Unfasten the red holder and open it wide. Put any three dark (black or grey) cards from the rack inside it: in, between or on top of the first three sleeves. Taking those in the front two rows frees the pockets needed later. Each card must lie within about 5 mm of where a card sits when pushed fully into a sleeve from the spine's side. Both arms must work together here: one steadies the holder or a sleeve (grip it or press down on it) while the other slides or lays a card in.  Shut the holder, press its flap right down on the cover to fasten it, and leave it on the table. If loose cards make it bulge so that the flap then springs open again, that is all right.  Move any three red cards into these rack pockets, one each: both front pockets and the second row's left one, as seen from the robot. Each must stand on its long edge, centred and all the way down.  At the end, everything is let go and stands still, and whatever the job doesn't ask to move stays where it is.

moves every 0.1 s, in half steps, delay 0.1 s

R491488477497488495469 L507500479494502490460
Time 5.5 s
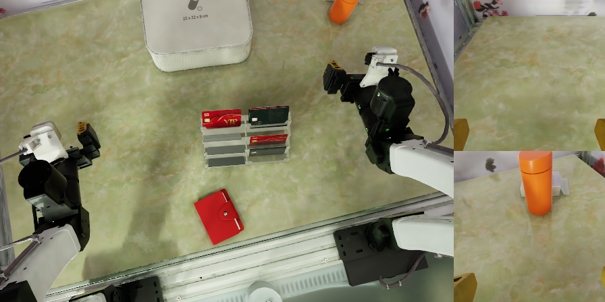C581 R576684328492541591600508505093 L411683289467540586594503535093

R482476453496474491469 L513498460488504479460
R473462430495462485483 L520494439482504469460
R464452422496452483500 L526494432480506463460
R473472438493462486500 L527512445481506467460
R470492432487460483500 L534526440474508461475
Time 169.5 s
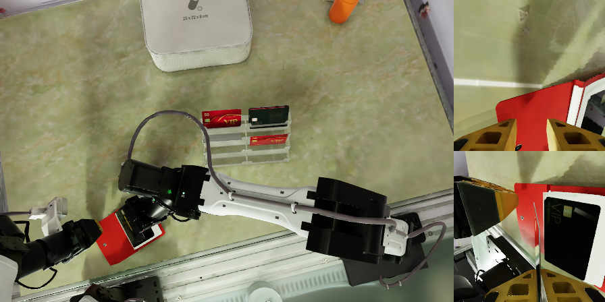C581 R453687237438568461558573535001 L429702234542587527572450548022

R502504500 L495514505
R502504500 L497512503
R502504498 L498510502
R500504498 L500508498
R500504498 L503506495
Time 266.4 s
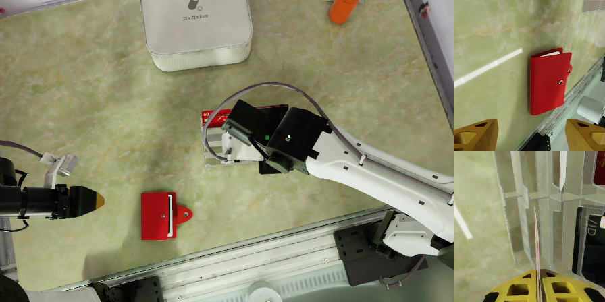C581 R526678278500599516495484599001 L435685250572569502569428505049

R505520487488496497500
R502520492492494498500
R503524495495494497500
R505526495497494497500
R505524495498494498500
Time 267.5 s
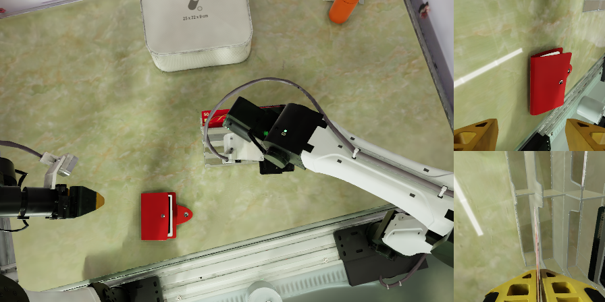C581 R527681276501600510495490599001 L435685250572569502569428505049

R502510498
R500506500
hold
hold
hold
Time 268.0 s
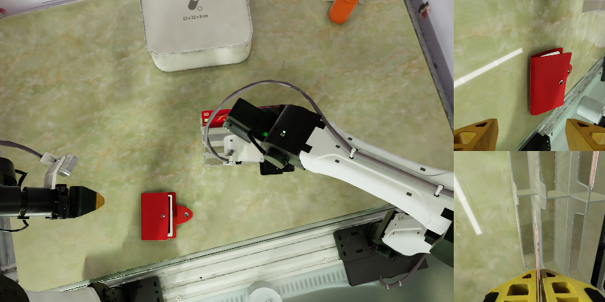C581 R527683276501600509493491599001 L435685250572569502569428505049

hold
R503504497
R505508497
R505512495
R501510496500498502500
R498512500
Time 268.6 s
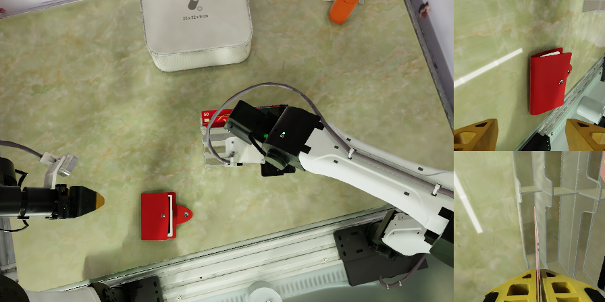C581 R528685276502600509493492599001 L435685250572569502569428505049

R496514501
R496516501
R496520501
R495524503
R495528503
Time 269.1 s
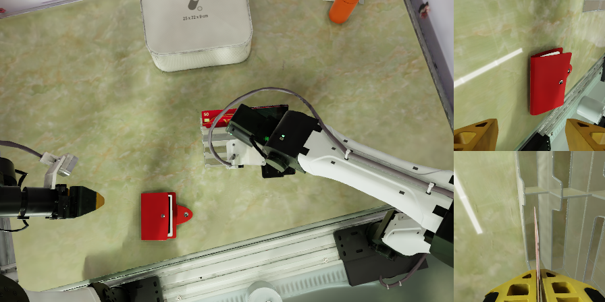C581 R528688275502600508492492599001 L435685250572569502569428505049

R495528503
R495528505
R495516505
R493508505
R493500505
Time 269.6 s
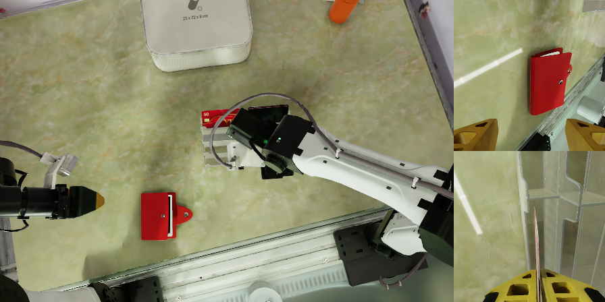C581 R529694275502600508492492599001 L435685250572569502569428505049

R495498503
R498498502502500500514
R498498502502500500509
R498498500500500500505
hold
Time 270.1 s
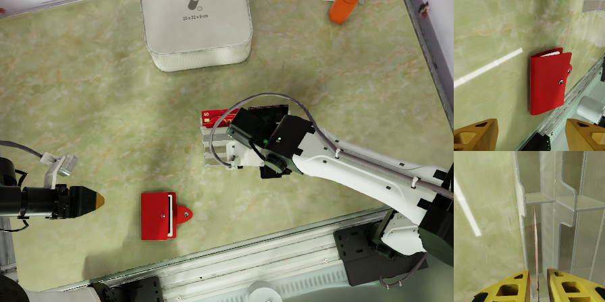C581 R528694275501600509492491599010 L435685250572569502569428505049

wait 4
R500496508
R500494516
R499486520
R497476522
R493454511
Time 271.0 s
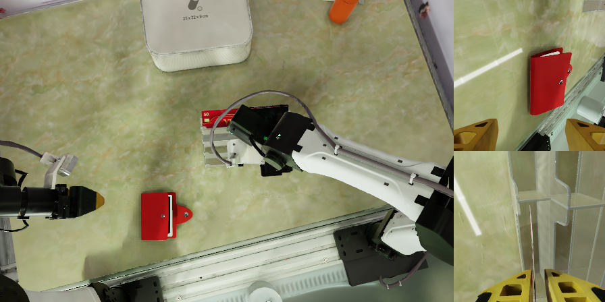C581 R528694277501600508492492599007 L435685250572569502569428505049

R496438499502500500500
R475426494508500500507
R455418490514500501507
R436420494522500501505
R433434495525504499500
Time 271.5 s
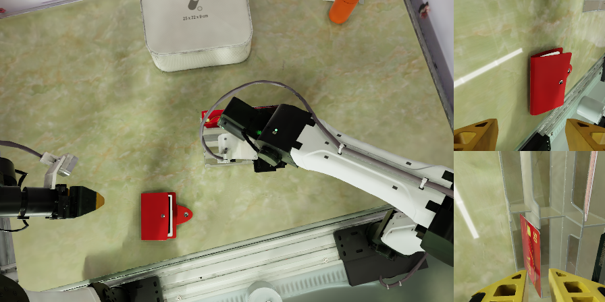C581 R522684278498599512491488599014 L435685250572569502569428505049

R452456502524508495500
R463474508522510493500
R468478513522510493500
R468478515524508495500
R470478514521508497500
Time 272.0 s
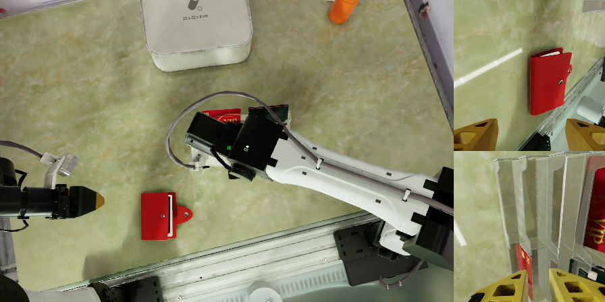C581 R510678277497597522490478597014 L435685250572569502569428505049

R483480513519508498500
R485480513517506498500
R487482513515506499500
R481482512515506499500
R479482510515506499500
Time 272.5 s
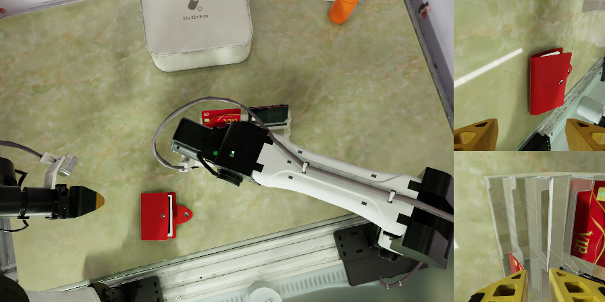C581 R506677278498596528491472596014 L435685250572569502569428505049

R480482508516504500500
R482484508516504500500
R490484510515504499500
R491484510512506501500
R493484511510506500500
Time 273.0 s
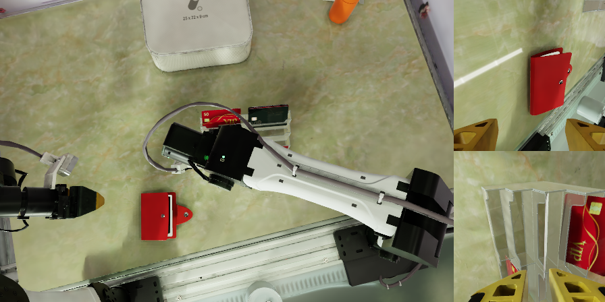C581 R503677278499595531490469594014 L435685250572569502569428505049

R494484509510506500500
R496484507510506500500
R498486508508504500500
R499488506508504500500
R499492504
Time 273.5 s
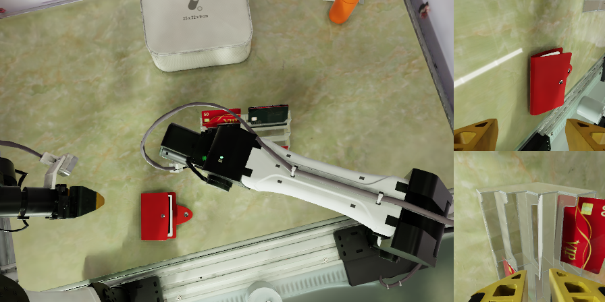C581 R502676279499594534492466594014 L435685250572569502569428505049

R500496502
hold
hold
hold
hold
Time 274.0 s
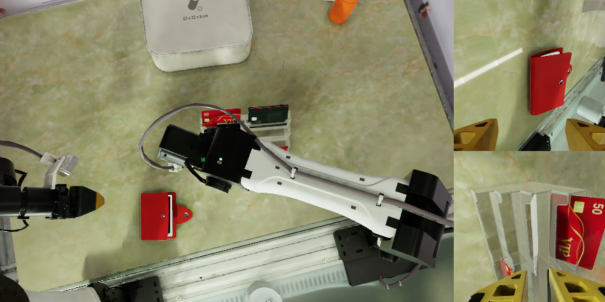C581 R502675280499593536493464593014 L435685250572569502569428505049

R497516503
R496532509
R495544515
R494550517
R496548516
R499540514
R501534515
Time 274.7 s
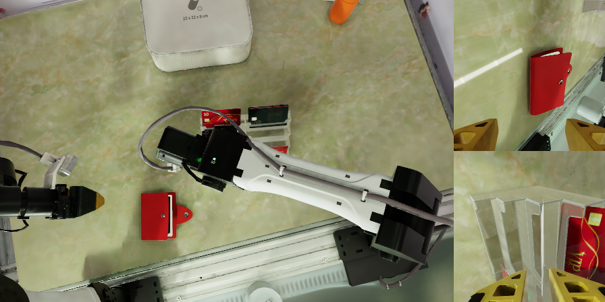C581 R501680280500593536492464593014 L435685250572569502569428505049

R503530515
R505528515
R507524514
R508520512
R508518510
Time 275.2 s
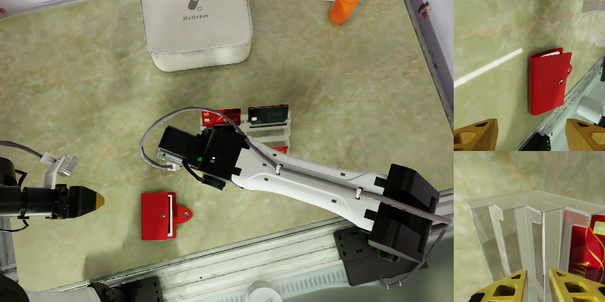C581 R500682281499593536493464593014 L435685250572569502569428505049

R508518508
R507514506
R501504506498498500485
R498496508498498502485
R501496504
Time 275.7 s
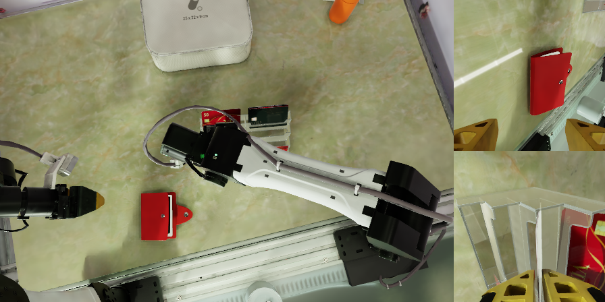C581 R501684283500593537492463592002 L435685250572569502569428505049

R502498500
R504484493
R505468487
R503448478
R502428472
R503424460483502504500
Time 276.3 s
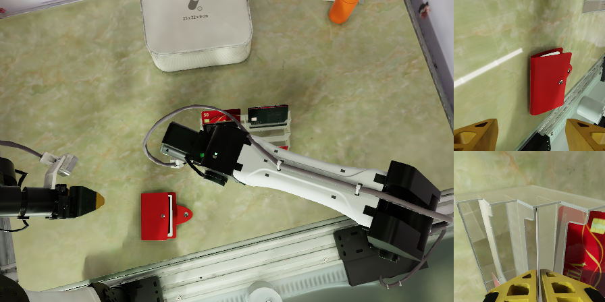C581 R502683283501593537491463592001 L435685250572569502569428505049

R505430452470502504500
R509452443458504503500
R514474440449504501500
R516502446455504498500
R515520460464504498500
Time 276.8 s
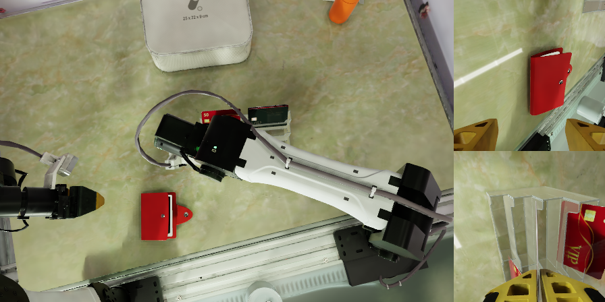C581 R501675278499597523491477597001 L435685250572569502569428505049

R511526468474502498500
R509524471480502498500
R506524475484500498500
R500522482488502499500
R500522484490502500500
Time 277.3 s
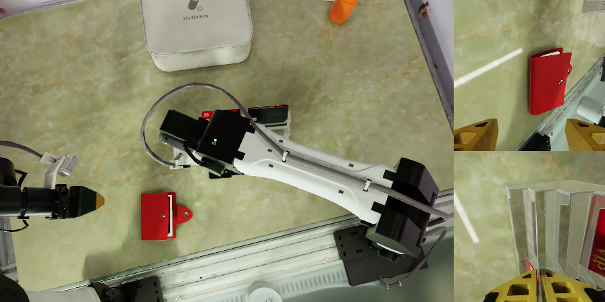C581 R503679275501599513492487599000 L435685250572569502569428505049

R499522487491502502500
R499522487491502502500
R499514487493502503500
R496506489493502503500
R497504487493502503500
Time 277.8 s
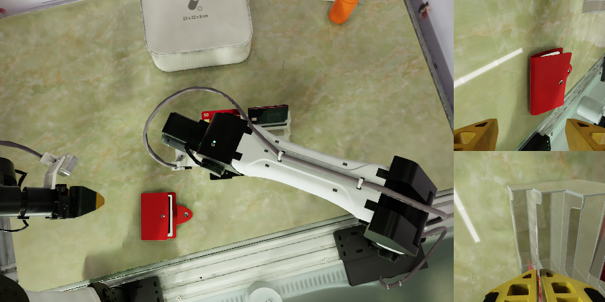C581 R503683275502599512492488599000 L435685250572569502569428505049

R499502487493502503500
R499502487491502502500
R501502486492502500500
R501500488494500501500
R502500492
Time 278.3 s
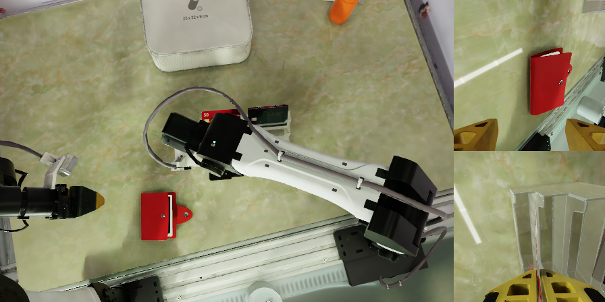C581 R502683274501599511492489599000 L435685250572569502569428505049

R503500495
R503498495
R505498497
R505498497
R504498499
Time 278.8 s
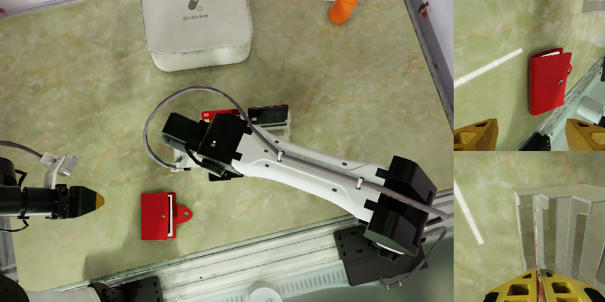C581 R502683274500600509492491599000 L435685250572569502569428505049

R504498499
R504498499
hold
hold
hold
hold
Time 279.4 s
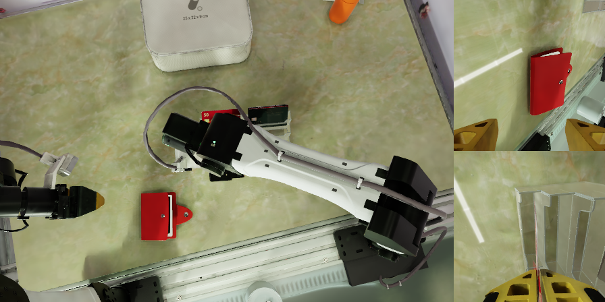C581 R503683273501600509492491599000 L435685250572569502569428505049

hold
R502502500
R506504501
R508510502
R503508505
R496508507
R490508510505502507500
R488514509504500509500
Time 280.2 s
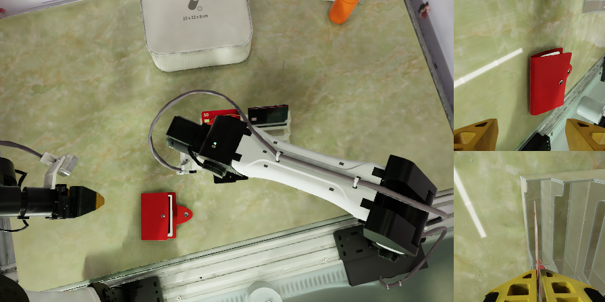C581 R506686272505600507491493599000 L435685250572569502569428505049

R487516511504500509500
R487524511504500509500
R490534510503500507500
R490542510503500507500
R490552510
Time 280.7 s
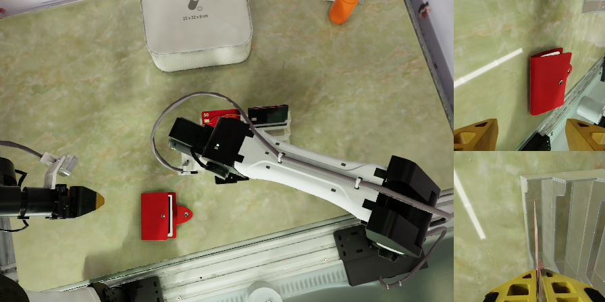C581 R506687272503600508492492599001 L435685250572569502569428505049

R490550510
R491548510
R494546509
R496544509
R498544510500500498514
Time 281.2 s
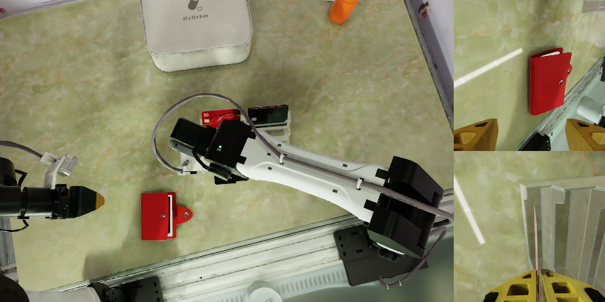C581 R505688272500600509492492599001 L435685250572569502569428505049

R500542510501500496509
R498538510501500496505
R491516510
R490504510505500505500
R494500509
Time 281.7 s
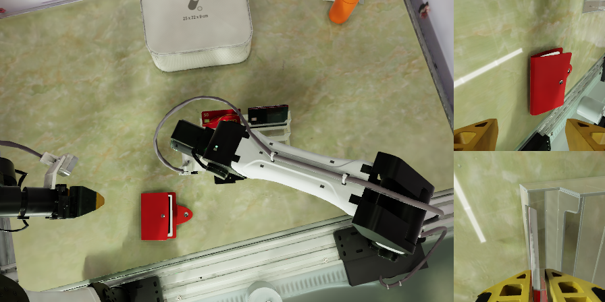C581 R505693273502600508492493599008 L435685250572569502569428505049

R499500506
R497494512
R496492518
R496484520
R492476519
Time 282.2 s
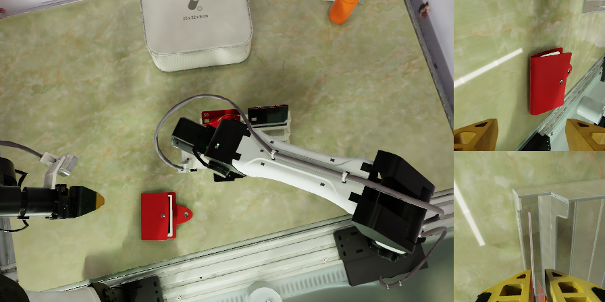C581 R504694274500600508493492599008 L435685250572569502569428505049

R490456510
R496438501
R500420510499496496514
R503408521499496494514
R505400542501498494508
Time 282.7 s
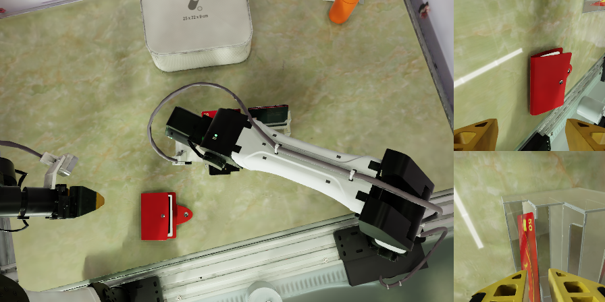C581 R501685278498599510494490599017 L435685250572569502569428505049

R512408554500498492500
R519440551499496487500
R523466542497496485500
R522482528497494485500
R516486520497494487500
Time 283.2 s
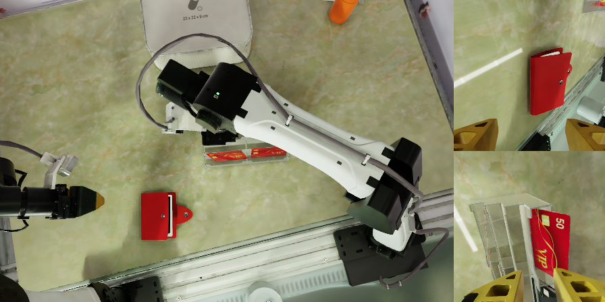C581 R499671290496599512496488599021 L435685250572569502569428505049

R511486513498494489500
R509486512500494492500
R512490511500496492500
R509490512499496494500
R509490516499498494500
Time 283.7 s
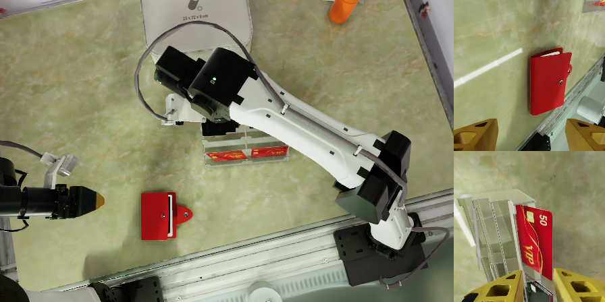C581 R500670293498599512494488599021 L435685250572569502569428505049

R508490518
R507490516
R508492508499496494500
R508492500499496494500
R509492496499496496500
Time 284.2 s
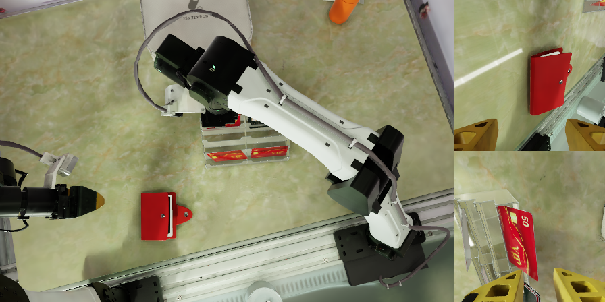C581 R500670297499599512494488599021 L435685250572569502569428505049

R507492495
R507492497
R507492497
R505492497
R504494499
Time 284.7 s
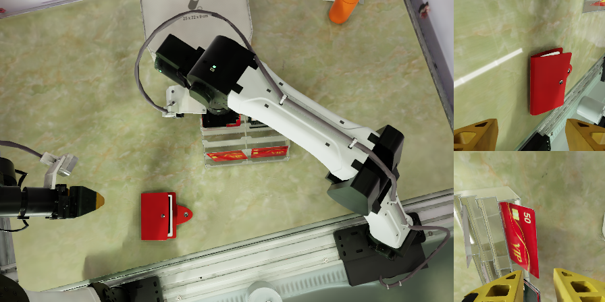C581 R500669297499599511493489599021 L435685250572569502569428505049

hold
hold
hold
hold
hold
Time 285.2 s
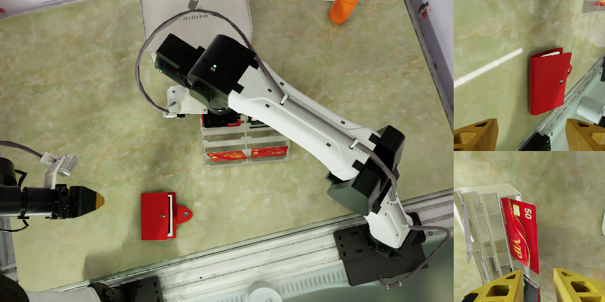C581 R501669296500599511492489599021 L435685250572569502569428505049

R499502485502500500500
R499504469504500501500
R499510449506500501500
R497498434511502507500
R485480431515502514500
R481472438518504519500
R482482451518506519500
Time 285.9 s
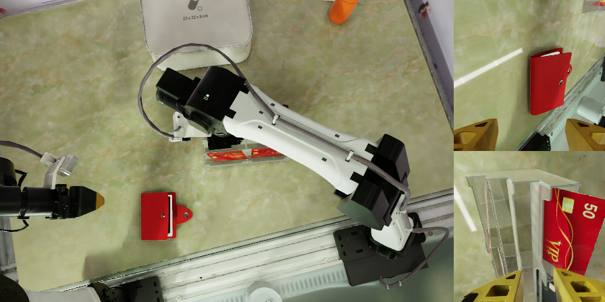C581 R503675286508599511488490599021 L435685250572569502569428505049

R488496460517508516500
R487492475513508515500
R486490478513506517500
R486486480513506517500
R489488477513506517500
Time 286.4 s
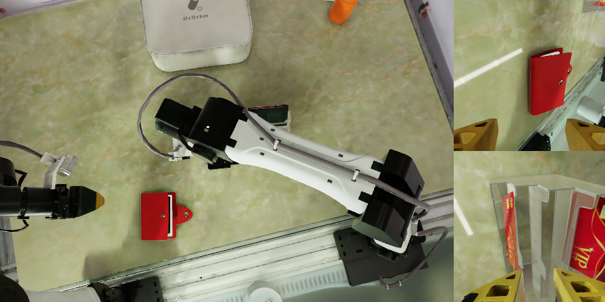C581 R503679280507599515489485598021 L435685250572569502569428505049

R486486478511504517500
R488484481511504517500
R487484483511506515500
R490484481511506515500
R490484479509504514500
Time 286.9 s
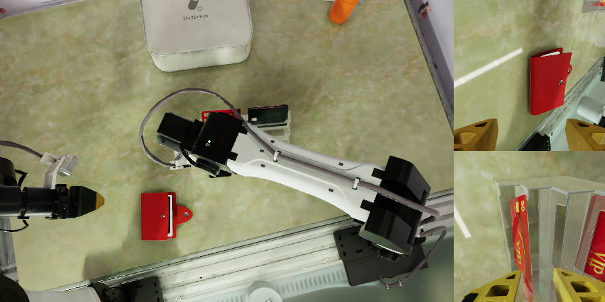C581 R503681277506598518489482598021 L435685250572569502569428505049

R492484482509504514500
R491478488507504514500
R492474492507504514500
R492474492507504514500
R492474492507504514500
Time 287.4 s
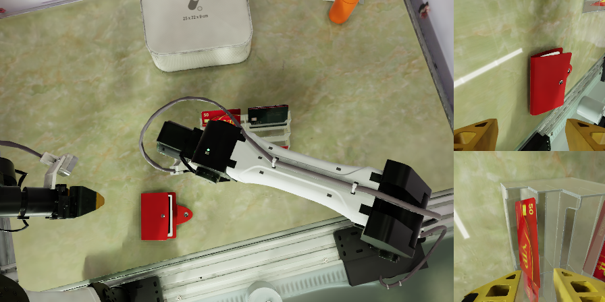C581 R503683275506598519489481598021 L435685250572569502569428505049

R492474492507504514500
R494476492505504513500
R495484497502504509500
R498496500
R500504500
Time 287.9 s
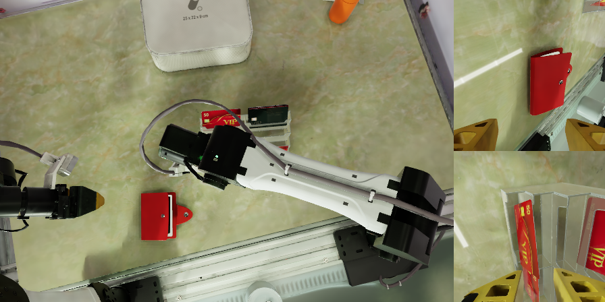C581 R502679274500597522492478597021 L435685250572569502569428505049

R500506500
R500506500
R500506500
R500506500
R500506500
R500506500
R500506500
R500504500
R500504500
R500504500
R500504500
R500504500
R500504500
R500504500
R500504500
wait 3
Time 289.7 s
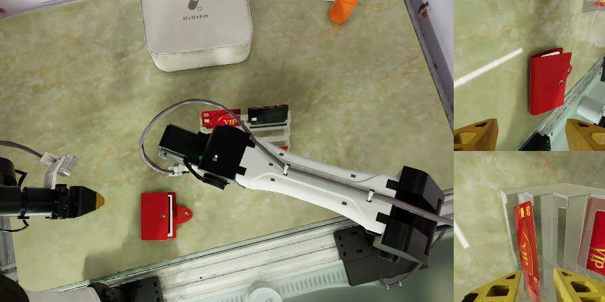C581 R502679274500597522493478597021 L435685250572569502569428505049

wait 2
R498506502497500485500
R493512505496500470500
R494520507494500456500
R507524504494502445500
R528522496495502450500
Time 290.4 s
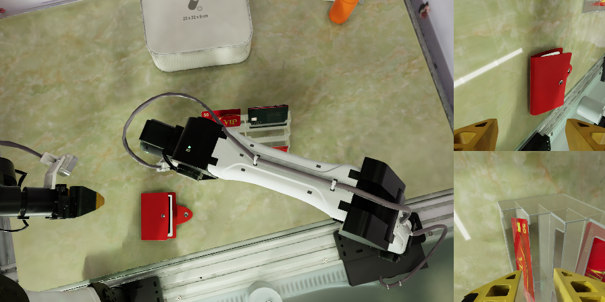C581 R496682277510598519490482598021 L435685250572569502569428505049

R539518492497502460500
R548512488498502471500
R536506494502500482500
R528506496503500488500
R528512496503500488500
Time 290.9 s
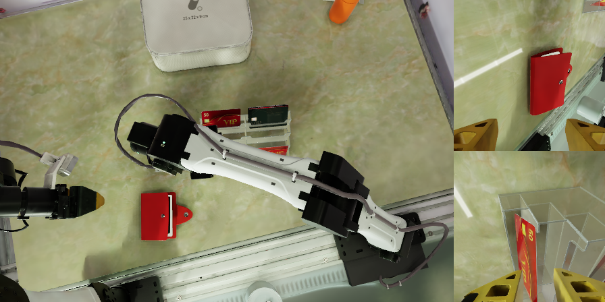C581 R498687276525595516488487598021 L435685250572569502569428505049

R525514498504500491500
R518508500506500493500
R516508502505500495500
R512506503507502497500
R514506501507500497500
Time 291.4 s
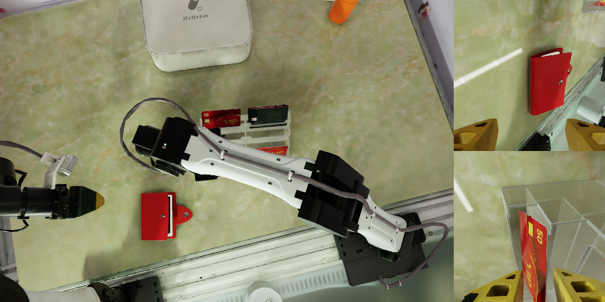C581 R501690276529594515487488598021 L435685250572569502569428505049

R512500503507502497500
R510494502506502499500
R507488504506502499500
R507488504
R510488502
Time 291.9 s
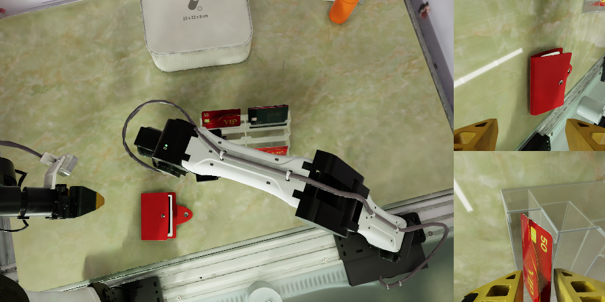C581 R501692276530594515487488598021 L435685250572569502569428505049

R508488502
R508490500
R504488499
R502488498
R498486498
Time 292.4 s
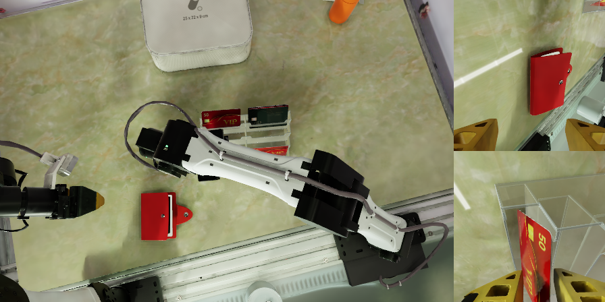C581 R503693276532593517488486598021 L435685250572569502569428505049

R498486498
R498490498
R500496498
hold
hold
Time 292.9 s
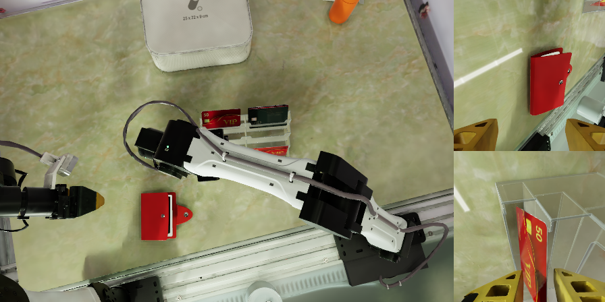C581 R502691276530594518488485598021 L435685250572569502569428505049

hold
R503500497
R502500492
R503502486
R504502482
R505504479
R505504479
R501502486
R499502494
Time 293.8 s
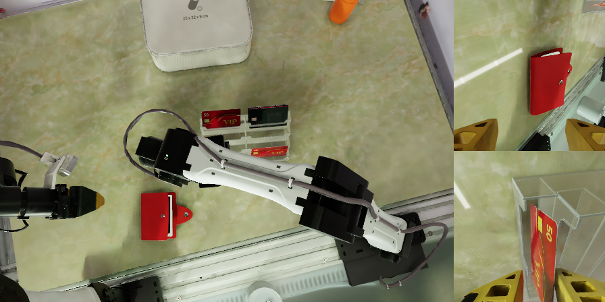C581 R503691273532593518487486598021 L435685250572569502569428505049

R496502499
R496502499
R494500507499502504478
R493498513499500504478
R493498513499500504493
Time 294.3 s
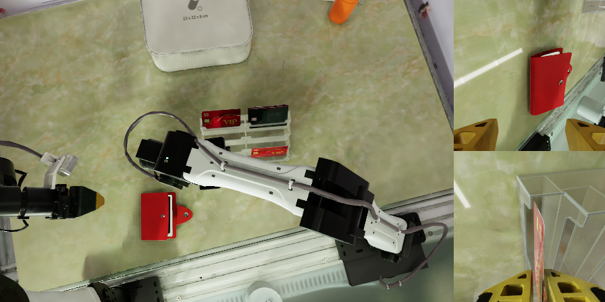C581 R503691272532593518487486598003 L435685250572569502569428505049

R493500513
R492488508
R492478508
R492466508
R492458508499500506500
